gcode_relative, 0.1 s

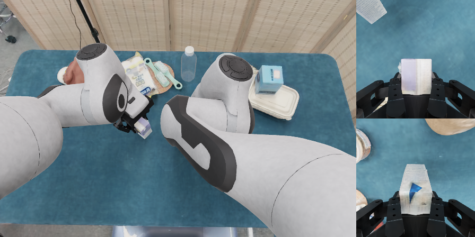R 494 -26 149, -1 23 -97, -100 -5 0, 37. L 497 142 110, -14 -18 -97, -82 57 1, 37. Camera 237 -16 835, 37 4 -93, 9 -100 -1

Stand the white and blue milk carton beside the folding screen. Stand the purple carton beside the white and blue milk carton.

T1 G91 G1 X0.3 Y1.5 Z-7.7 A0.0 B0.0 C0.0 S0.4
T2 G91 G1 X-1.6 Y-9.8 Z-3.6 A0.1 B0.1 C3.9 S0.4
